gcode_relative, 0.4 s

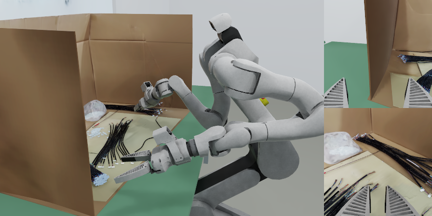R 381 -538 96, 47 -65 -59, -81 -59 1, 31. L 352 258 176, 94 -1 -34, -1 -100 1, 119. Base. Camera 186 1138 718, 3 -94 -34, -100 -3 0

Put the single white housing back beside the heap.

T1 G91 G1 X-15.5 Y-45.1 Z-13.9 A1.8 B1.5 C-15.5 S31.8
